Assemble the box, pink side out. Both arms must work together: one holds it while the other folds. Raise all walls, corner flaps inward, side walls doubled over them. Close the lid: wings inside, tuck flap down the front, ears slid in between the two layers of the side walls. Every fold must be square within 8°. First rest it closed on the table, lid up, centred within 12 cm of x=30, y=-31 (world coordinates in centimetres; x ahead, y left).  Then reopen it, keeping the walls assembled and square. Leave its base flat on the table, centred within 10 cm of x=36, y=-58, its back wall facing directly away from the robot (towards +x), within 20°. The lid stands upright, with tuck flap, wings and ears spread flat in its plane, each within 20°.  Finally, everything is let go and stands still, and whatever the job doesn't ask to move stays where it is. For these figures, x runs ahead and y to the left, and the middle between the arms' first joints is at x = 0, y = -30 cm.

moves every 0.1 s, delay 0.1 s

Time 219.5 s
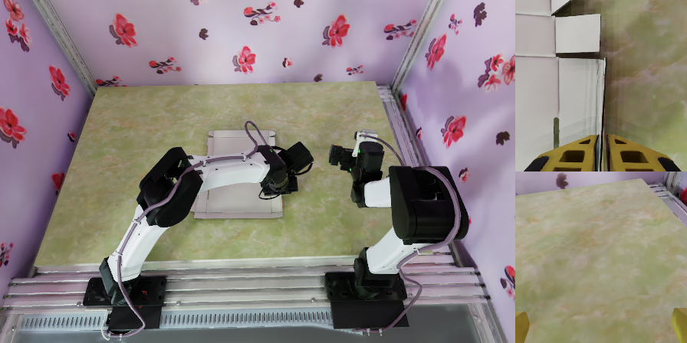C557 R571693396512543590599504485093 L517705369516593533598482502006

L501500500500500500512
L500500500500500500512
L500500500500500500508
hold
hold
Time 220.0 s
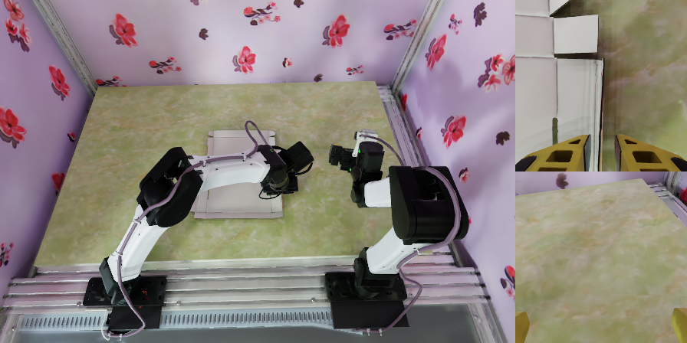C557 R571693396512543590599504485093 L517705370516593533598482501018

hold
L499496497500500500506
L498491496500499500506
L496479492
L495467488
L494458486
L494450487502498495500
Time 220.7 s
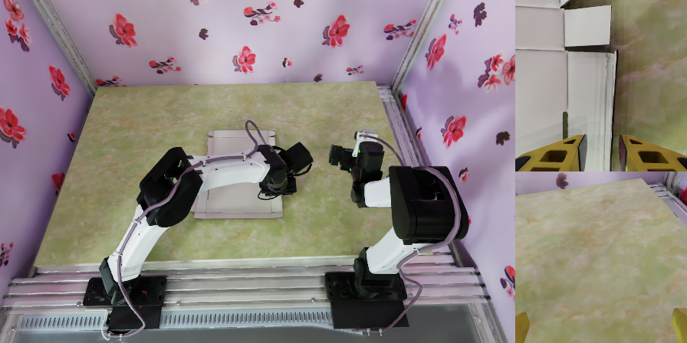C557 R571693396512543590599504485093 L515706368513594531599486502023

R493501494497500503500 L485450484501495487505
R487501487494499506500 L473457481498491481505
R471502472486498513488 L454468474493486473508
R460499460481498519488 L449472476492482466506
R450503448475498525485 L448472479492480461508
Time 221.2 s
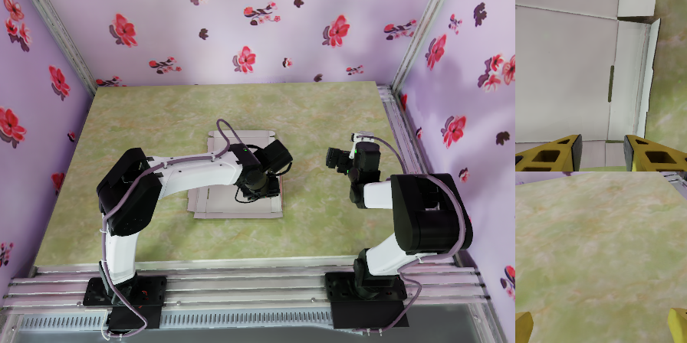C557 R564692390505551586599512487082 L496695358523594526595473514032

R448511441469498528490 L453470480493481458506
R446515438465498529485 L457475483496485462505
R444514435463498530490 L456483485497489468500
R443511433463498530486 L453493488500495477500
R443508432463499531490 L449501489501500484500
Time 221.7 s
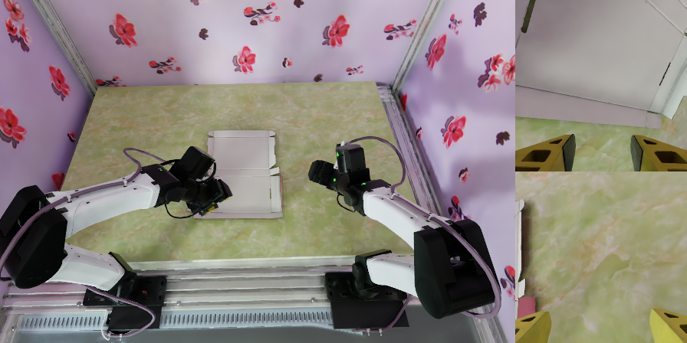C557 R544694371483574566593535485062 L470692351546585526576447538038

R444506433465499530486 L453508490503504490500
R444503436466499530490 L458512490504507493500
R451504448471500526491 L474520489504508495500
R459507459476501522495 L486525490503509496500
R471517475483502515500 L499522494504508496500
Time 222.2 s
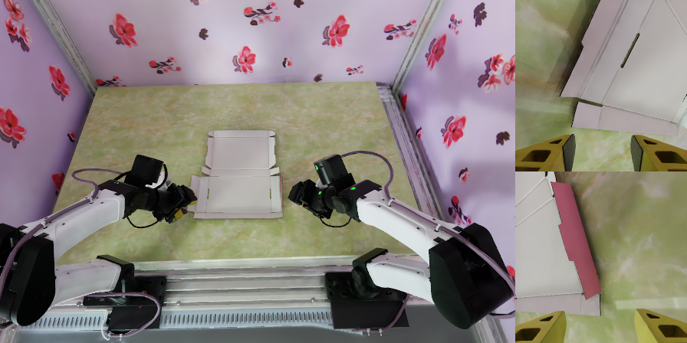C557 R524697350455583534579555471043 L449699349550582527569443543038

R480528486488502510500 L505516501506507495500
R486527497493501506500 L506506505508504495500
R487518504499501506500 L506499506508503495500
R488505506502500506500 L506496505507503495500
R490498504503499506500 L505496503505502496500
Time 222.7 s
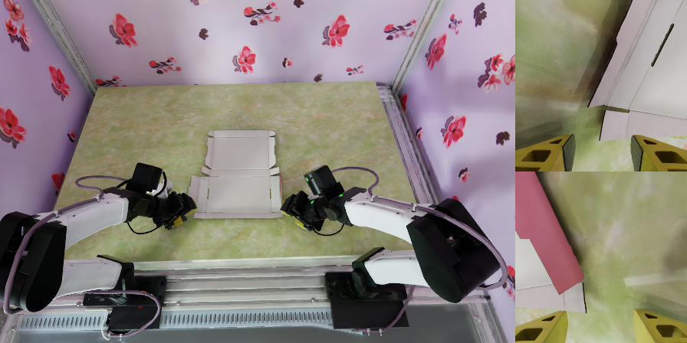C557 R519708345450584523574555461041 L449705348553581525571442539038

R492496502502499504500 L505498501504502496500
R494497499500499503500 L504498500504502496500
R495499497499499503500 L504498499503502497500
R496500497 L503497500503501498500
R497500497 L502496502
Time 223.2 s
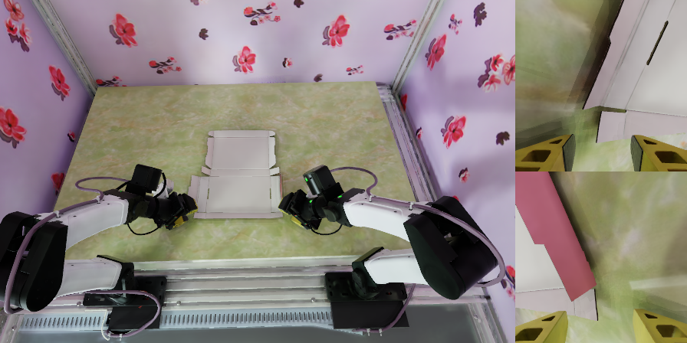C557 R517707346448582525573558463041 L449705348555580526570439537038

R498500497 L501497501
R499500498
hold
hold
hold
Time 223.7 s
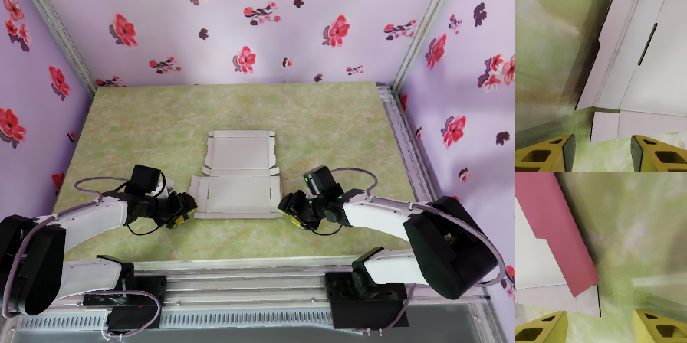C557 R517707346446581524572559463041 L450704349556578528570438535038

hold
R499501501 L501502500
R498502502 L501503500
R496503503 L502506501
R494503505 L503509501
R494501506 L503510501
R495499507 L502509501
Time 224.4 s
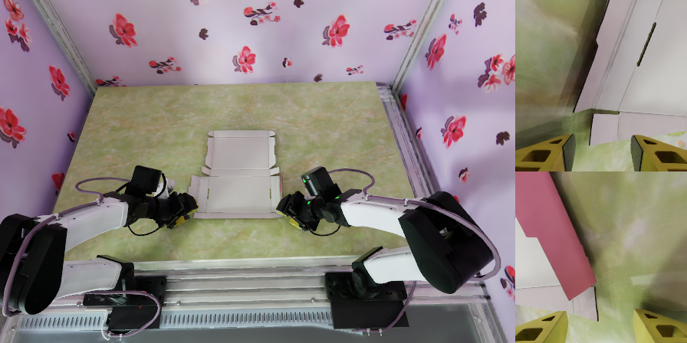C557 R515708346446581523572559463041 L450706348556578528570437534038

R495499506 L503506501
R494499505 L505505501
R491499505 L509505501
R488499506501502498500 L511506502497498502500
R489497508501503497500 L510504503497497502500
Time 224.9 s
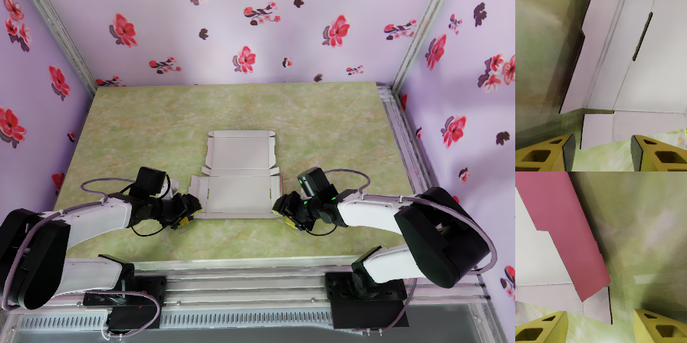C557 R511708345444580522571560464041 L454706348559577526569436533038

R491495510501503497500 L508500507499496503500
R494491512501504497500 L506493511500495502500
R495486514502504497500 L506488514501495502500
R494485514502504497500 L508485517502495502500
R493487512501503496500 L510485516501496503500
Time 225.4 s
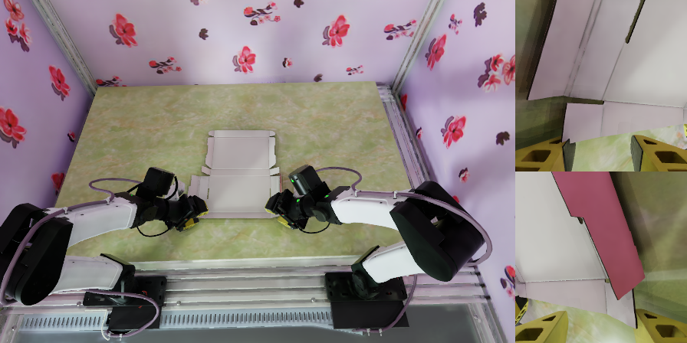C557 R507705346443579522571561464041 L458705348559577525569436533038

R493492510501503496500 L510490512500496503500
R492495509500503495500 L510494510499496504500
R494499508500504495500 L507500508498495504500
R495499509501504495500 L506502508498495504500
R499499509501504496500 L503502509499495504500
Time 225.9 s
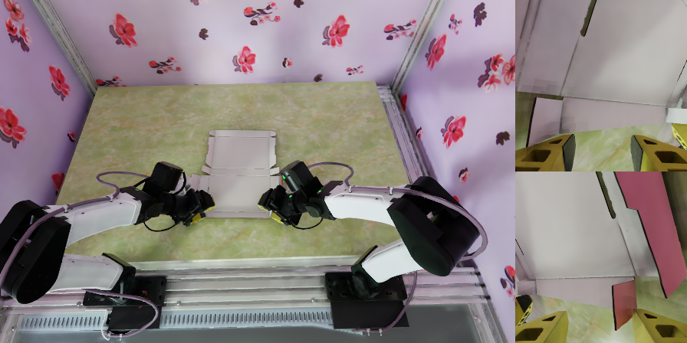C557 R502704347443580521571560464041 L463702349560576525569435532038

R501498510502504496500 L501499511500495503500
R502497510502504497500 L501497512501496503500
R501496510503503497500 L500497513501496502500
R501496510503503497500 L500498512501496502500
R501496510503503497500 L500499511501496503500
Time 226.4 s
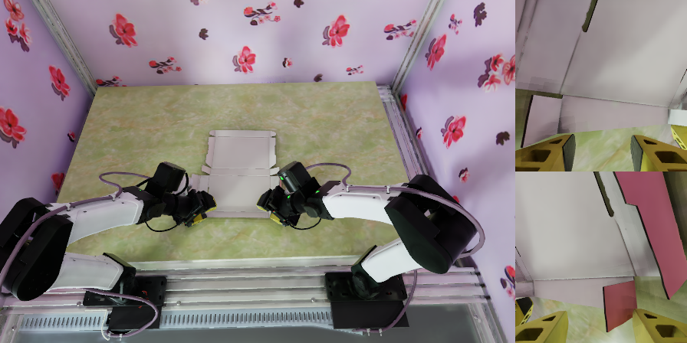C557 R502704347444580521571559463041 L463703349559577525569436534038

R502497508502503497500 L499498509501497502500
R502499504500502498500 L499499506
R503502500
R502502499
R501502499
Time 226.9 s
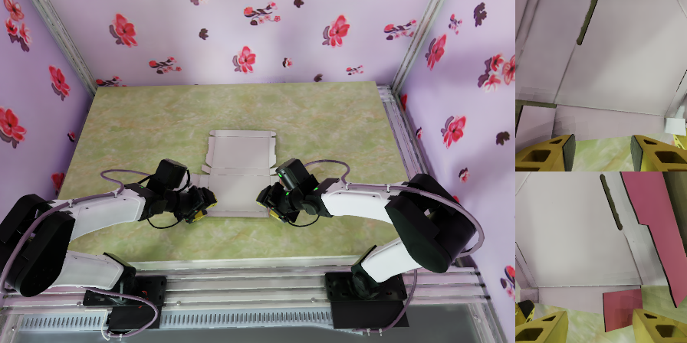C557 R502703349446581524572559463041 L463702351557578527569437535038

hold
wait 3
L498496499
L496493499
L488488497500502500500
L480484497500503500500
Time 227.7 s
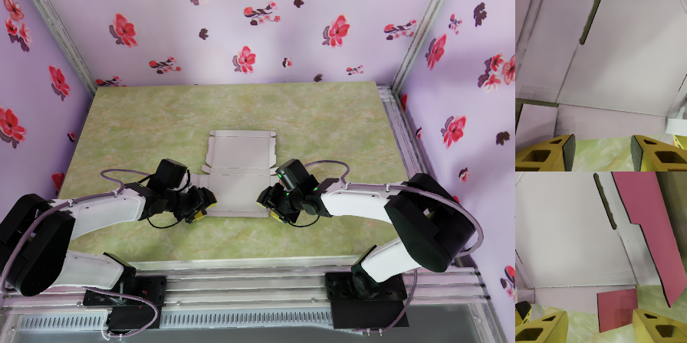C557 R502704349447581524572558462041 L463702351556579527570438536038

L471486496501504500500
L469491492500506499500
L476501488499507498500
L484508486499508498500
L496515484499508497500
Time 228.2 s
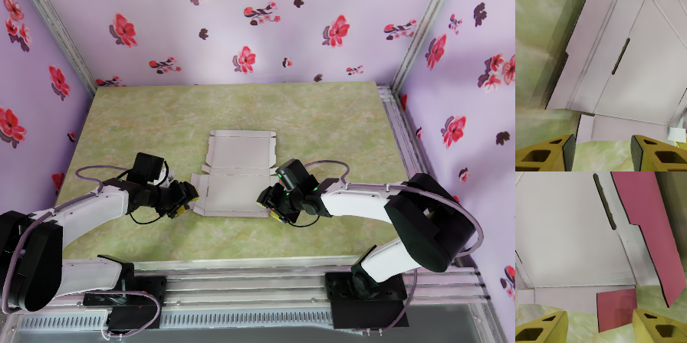C557 R502704349447581524572558462041 L450699354553579530570439537038

L501523484498507497500
L504523486498506497500
L505517492499505497500
L509508495502504496500
L513503496502504496500
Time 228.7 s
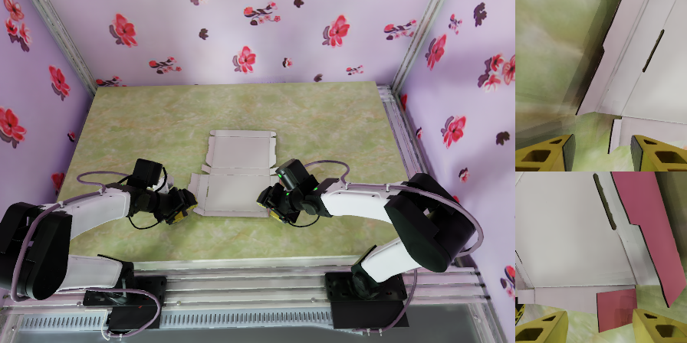C557 R502704349447581524572558462041 L449705352553581526572441537038

L517503494501503496500
L520503493499502497500
L517504494
L512504496
L507501499
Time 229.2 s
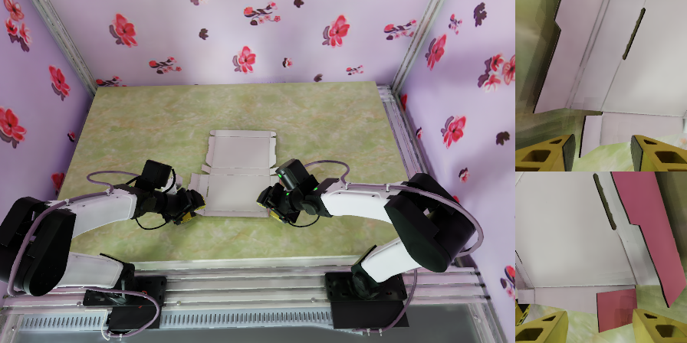C557 R502704349447581524572558462041 L455705351556579524571439534039

L505498501
L506495502
L509492504
L512491505
L512492504
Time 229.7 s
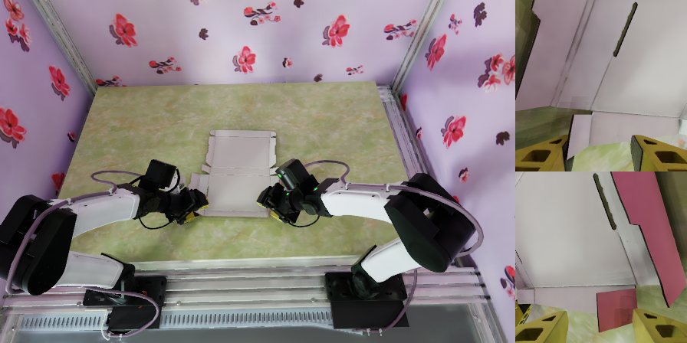C557 R502704349447581524572558462041 L458704352557578526571438534039

L510496501
L509499500
L507500500
L505500501
L503498502
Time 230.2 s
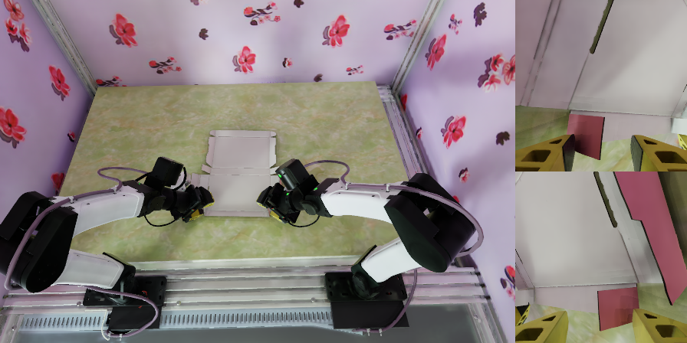C557 R502704349447581524572558462041 L461703352556579525571439535039

L503498502
L503498501
L503498501
L502498501
L502498501
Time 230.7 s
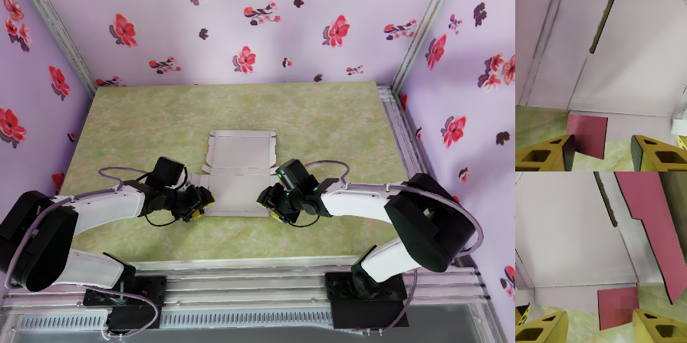C557 R502704349447581524572558462041 L461703352556579525571439535039

L502499501
L501499501
L501499501
L501499502
hold
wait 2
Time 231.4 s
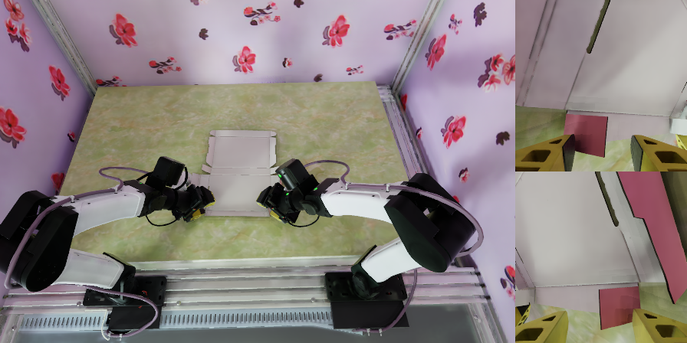C557 R502704349447581524572558462041 L462703352556579525571438535039

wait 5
R502496500 L498497499
R504493499500501500500 L496493498
R507482497 L492483497
R511472495500502499500 L488474495
R517466503500497499500 L482469502500505500500
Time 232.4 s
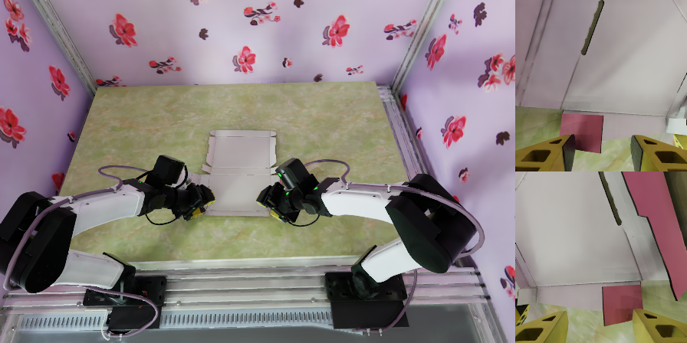C557 R502702349446581524572559462041 L462700353557578526570438534039

R523468512499492499500 L480471508499511501500
R529483527498480497500 L479483522496522501500
R529495533496468496500 L481495530494533502500
R525506539495458496500 L482505538493541501500
R522510537494452498500 L483506537494546499500
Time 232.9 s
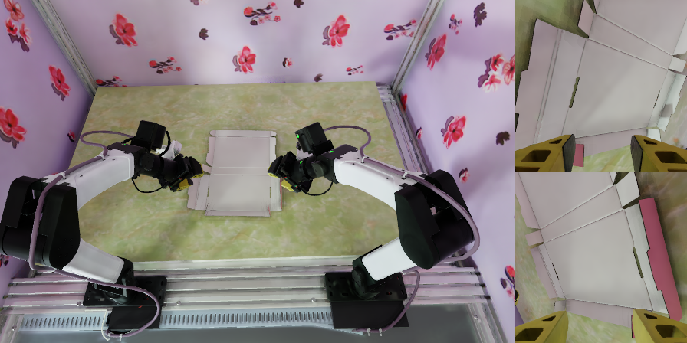C557 R511690369445580523575560471041 L453690372557579522576439523039

R514513528495455501500 L490508531495542497500
R508516521494460503500 L495511524494537496500
R500524502493471503500 L503520504492526495500
R495530492492480503500 L507527493490517495500
R495530480491488503500 L507528480489510495500
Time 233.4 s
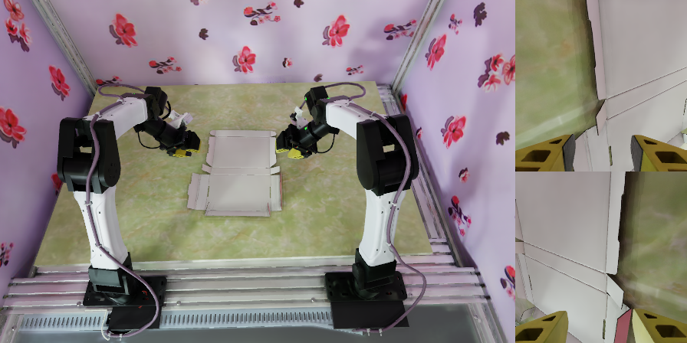C557 R517697392443582502582557504041 L449696396558581501581442488039

R494526481492492503500 L507525481490506495500
R494516483493495504500 L507516483492503495500
R495511484494496504500 L506510485494502495500
R496509485494496504500 L506507485494502495500
R497508484494497504500 L506507483493502495500
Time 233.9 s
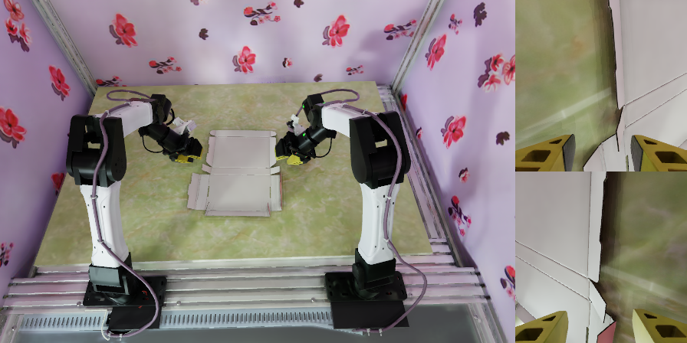C557 R516703391444582497582557507041 L449703396558581496580442486039

R497508483493497504500 L505507481492502495500
R497507483493497503500 L505507481492502495500
R497508482493497503500 L505507481492502495500
R497507483493497503500 L505507481492502496500
R498507483493498503500 L504506482492501496500
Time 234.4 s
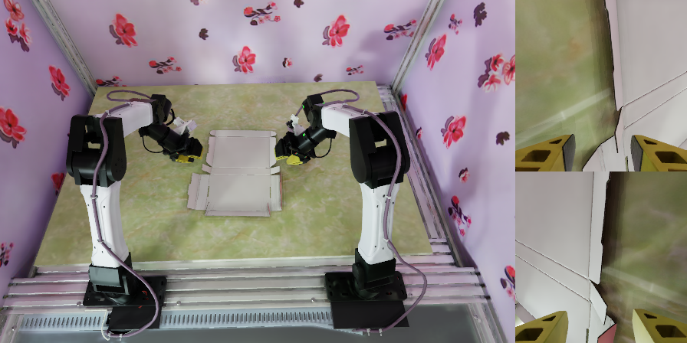C557 R516704390443582496581557508041 L450704395559581495579441486039

R499506487494498502500 L503504486494501498500
R500503491496499501500 L502501490495500499500
R500500494 L501499493497500500500
R501499495 L500499496
R501500497 L500500497
